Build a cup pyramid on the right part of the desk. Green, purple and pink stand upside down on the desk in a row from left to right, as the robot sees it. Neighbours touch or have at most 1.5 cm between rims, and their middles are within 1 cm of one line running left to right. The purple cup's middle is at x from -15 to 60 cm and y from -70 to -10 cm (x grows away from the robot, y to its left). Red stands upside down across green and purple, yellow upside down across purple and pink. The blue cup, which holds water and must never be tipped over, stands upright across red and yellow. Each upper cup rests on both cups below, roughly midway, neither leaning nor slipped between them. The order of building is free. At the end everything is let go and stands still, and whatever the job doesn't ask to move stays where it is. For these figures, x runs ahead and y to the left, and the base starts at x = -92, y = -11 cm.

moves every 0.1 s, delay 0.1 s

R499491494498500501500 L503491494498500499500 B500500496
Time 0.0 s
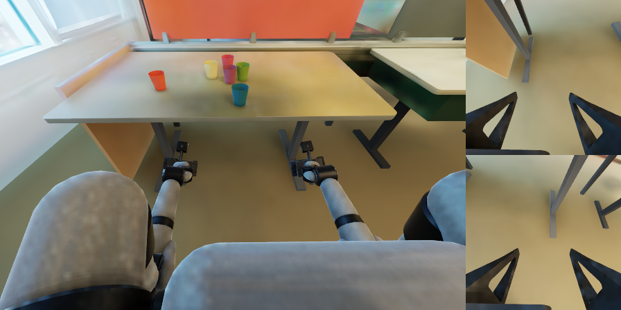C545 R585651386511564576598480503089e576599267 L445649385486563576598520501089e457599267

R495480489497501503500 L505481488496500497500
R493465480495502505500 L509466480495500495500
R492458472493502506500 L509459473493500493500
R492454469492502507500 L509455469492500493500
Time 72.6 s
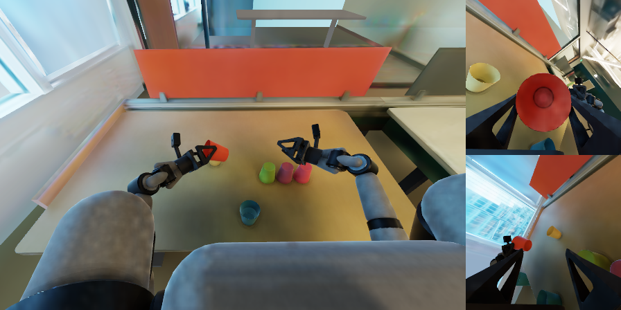C546 R544615372420515558543581539075e584603261 L482616366571506570548423458075e452608248

R483490497499502515500 L533488502499503486500
R485492497499502513500 L532488502499503487500
R486493497498502512500 L528490502498503488500
R486492497499501512500 L526490502498502488500
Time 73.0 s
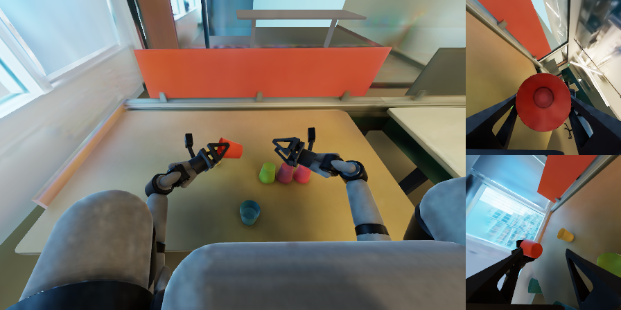C546 R538613371420502560529588536075e578606259 L494613367574495567532415458075e459610250

R487492497499501512500 L527490501498502488500e521503505
R490495497499501508500 L517492501499501492500
R492495499500501508500 L513495501498501492500
R494495499500501509500 L513497500497502491500
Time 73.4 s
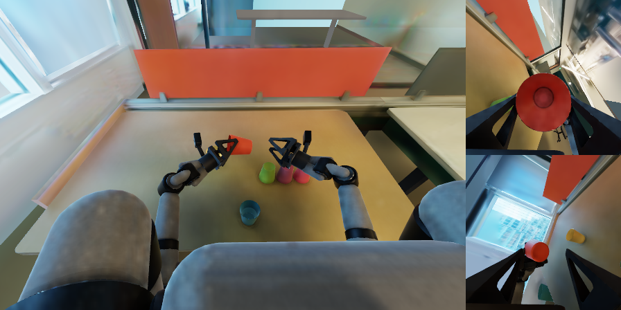C546 R533611370421493561519592534075e573609258 L502610368575487565520411459075e465611252

R494494499500501509500 L513496500497502491500
R495496499499501508500 L510495500498501493500
R496496499499501507500 L508495500499501494500
R497496499500501506500 L508497500499501495500
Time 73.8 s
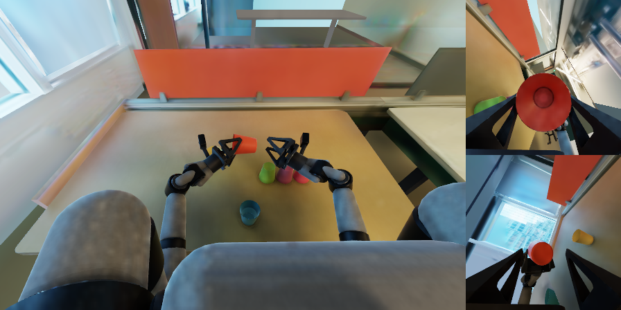C546 R531609370423486562510594533075e570610257 L507609368574481564510408461075e468611253

R497497499500501507500 L508497499496501494500
R497497499499501508500 L508495499495501492500
R497496499500501507500 L506496500495500493500
R498497500500500504500 L503498500497500496500
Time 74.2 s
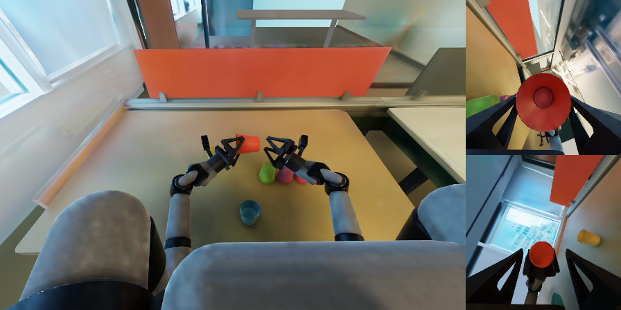C546 R530609369425481563503595532075e567610256 L509608368573478565503406466075e471611254

R500498500 L502498499
R501497500
R501496500
R501497500 L501498500
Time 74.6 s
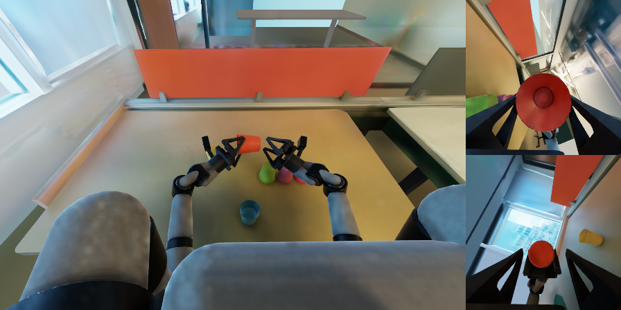C546 R529609369425480563501595532075e567610256 L510609368573478565501406467075e472611254

R501497500 L501498500
R500497500
hold
hold
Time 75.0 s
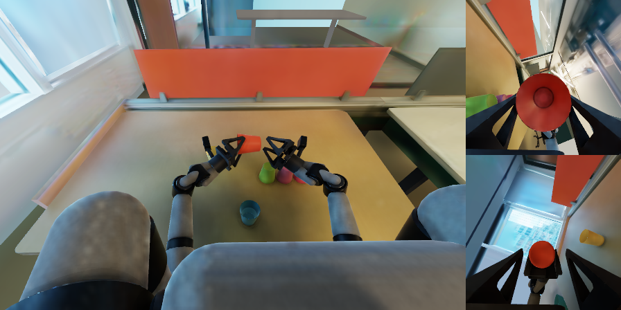C546 R529609369425479563500595532075e566610256 L510608368573478565500406467075e472611254

hold
R493498500
R486497499
R477496498
R473498499
R479500499
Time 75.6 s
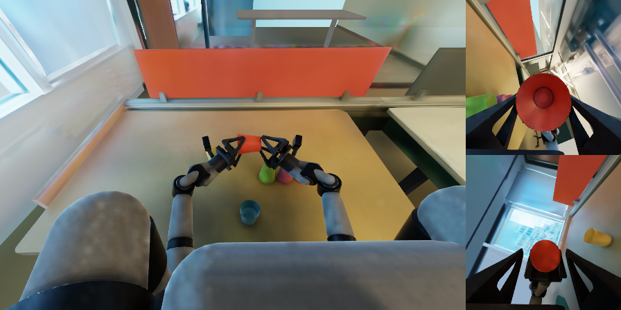C546 R523607369425478562499595533075e564611256 L510608368573478565500406467075e472611254

R487500500
R495501501500501499495
R499502501500501499495
R499501500500500499490
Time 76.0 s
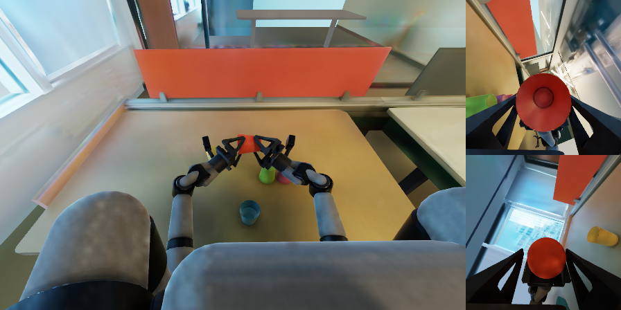C546 R518607369425478563499594533072e561611255 L510608368573478565500406467075e472611254

R500501500499500499490
R500501499499500499490
R499500499500500500490
R499500499500500500490
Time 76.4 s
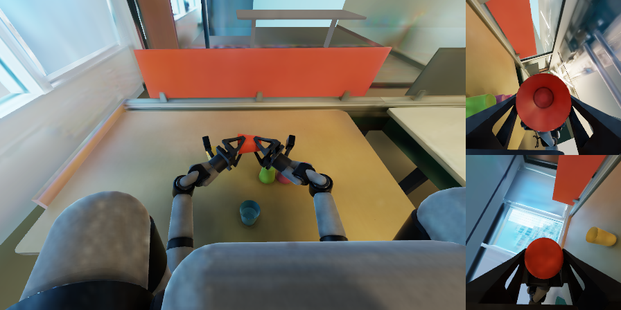C546 R518607369425478563500595533061e561611255 L510608368573477565500406467075e472611254

R500500499500500500495
R499500499500500500495
R500500500500500500495 L499499500500500501515
R499500500500500500505 L499499500500500501515
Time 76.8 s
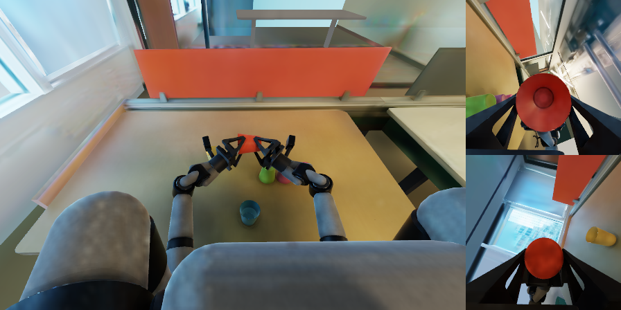C546 R518607369426478563500595532061e561611255 L510608368573477565500405467076e472611254

R500499500 L500499500500500500511
hold
hold
hold
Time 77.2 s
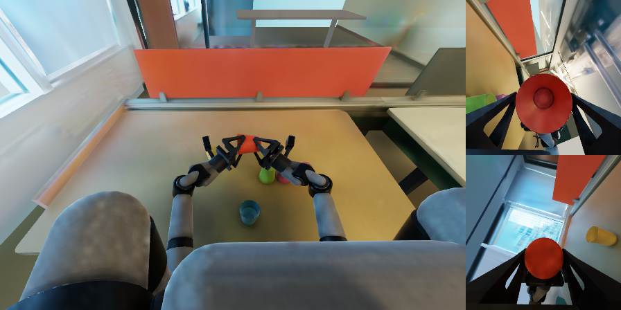C546 R518608368425478563500595532061e561611255 L510608368573478565500405467088e472611254

hold
R504499500 L493499500
R508499500 L486499500
R514500501500499496500 L477501501500500504500
R518501501501499492500 L473502501500501508500
R518503503502499485500 L475505505500500514500
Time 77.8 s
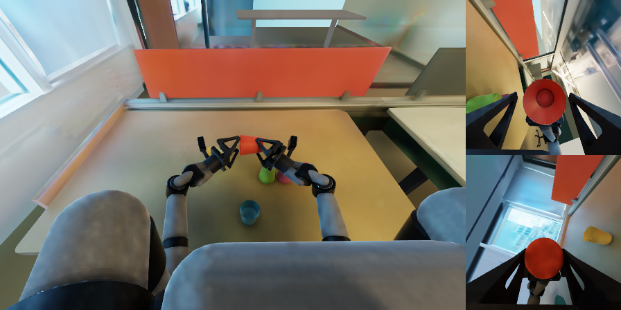C546 R520608368425480563501595532061e562611255 L506609368573480566502405468088e471611254

R515506503502498481500 L481508507500500518500
R515509504502497479500 L486513510500500521500
R515511505502498479500 L487514511500500521500
R515511506502498479500 L487516512500500521500
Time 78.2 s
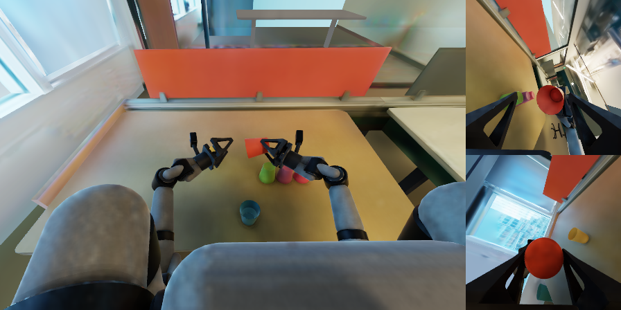C546 R527611370420497560524590536061e571609258 L496614371575500566526409469088e462609257

R514511506502498479500 L488517513499500521500
R514510506502498478500 L486518513499499521500
R513510505502498478500 L486517513500499521500
R514510505502498479500 L487518512500499521500
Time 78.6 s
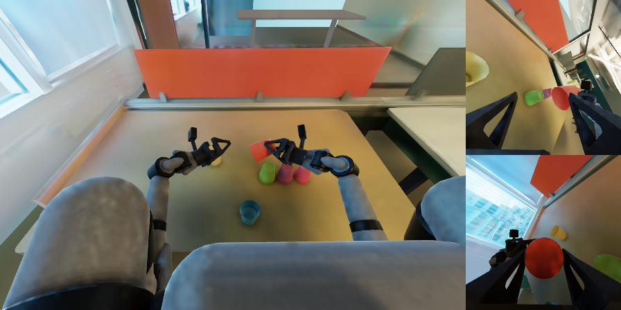C546 R532616372421516559545581539061e579606261 L492621375573519566549418470088e456606261

R515511505502498479500 L486518512499499521500
R514511505502498479500 L485517513499499520500
R514510505502498479500 L485516514499499520500
R515510506502498479500 L485516513500499521500
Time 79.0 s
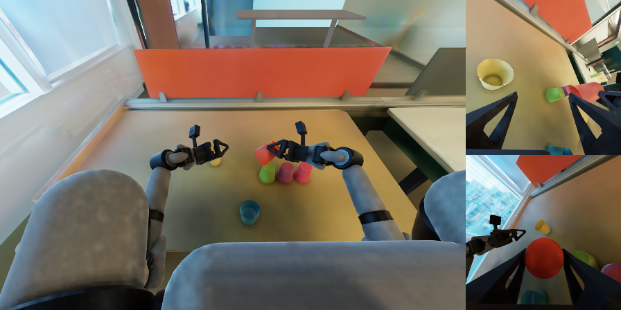C546 R537621374426536558564564543061e585602264 L487628380564540566570434472088e452603265

R516509506502498479500 L485516513500499521500
R516510506502498479500 L484516513500499521500
R517510506502498479500 L484516513500499521500
R512505504501499487500 L490507509500499512500
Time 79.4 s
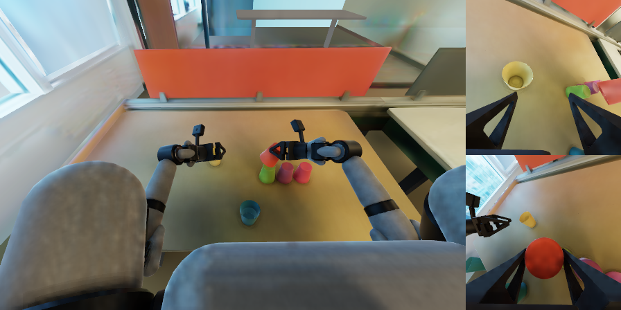C546 R542625376437553557578542547061e591597268 L482636384549557566586456473088e450599270

R512505504501500488500 L490506508500499511500
R512508503500500486500 L490509508500499513500
R512508503500499487500 L492510508500500513500
R509502504501500492500 L494504506500500507500
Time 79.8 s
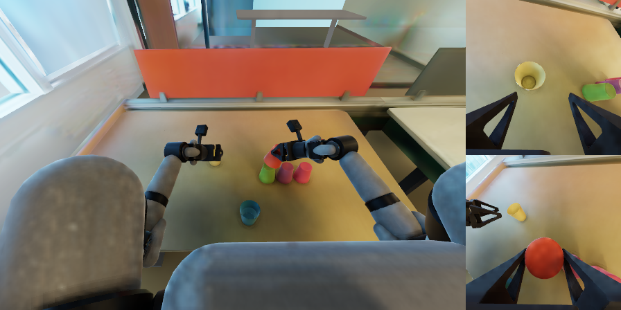C546 R545628378448564557583524549061e593593270 L478641387536567565593475474088e449596275

R509503503501500492500 L494502506500499507500
R507504502501499491500 L495502505500499509500
R508503503501499490500 L496504505500500509500
R510502503501500490500 L497503505500500508500
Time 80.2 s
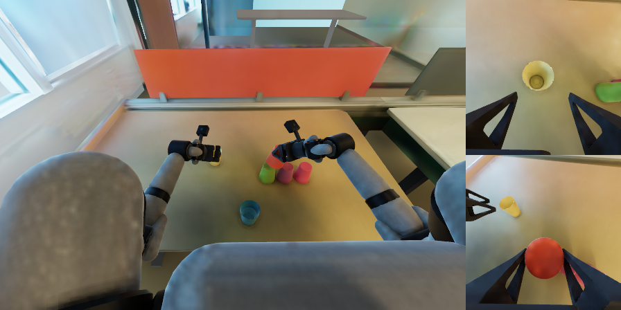C546 R547630378453567557585516551061e594591272 L475643389528570565596485475088e449594277

R508502502500500492500 L496502504500499507500
R508502502500500491500 L498501504500500507500
R508502502501500490500 L499502504500500509500
R507501502501500493500 L499501503500500506500
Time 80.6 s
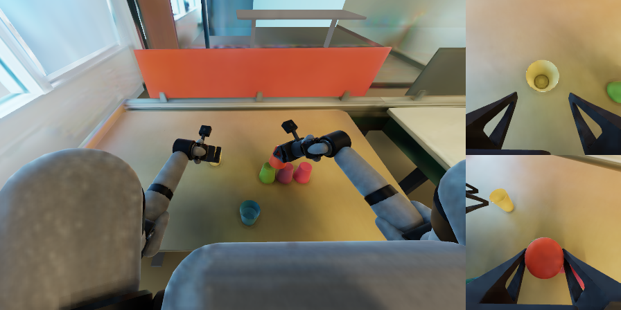C546 R549631379460572557585506552061e595589274 L474645390521573565597494475088e450593279

R506500501500501497500 L501499502
R505500501
R504500500
R503499500
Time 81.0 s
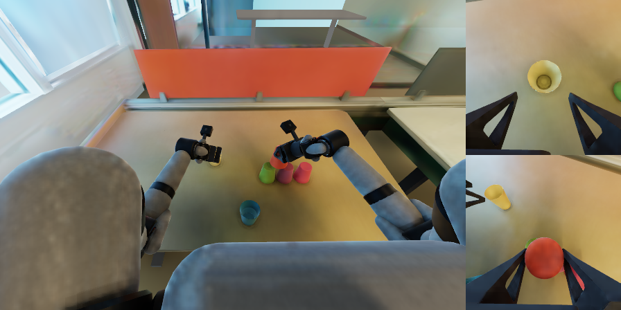C546 R549631379464573558585501552061e595589274 L473645391517574565597500475088e451592280

R503499501
R502500500
R502499500
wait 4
R500502500 L503503505
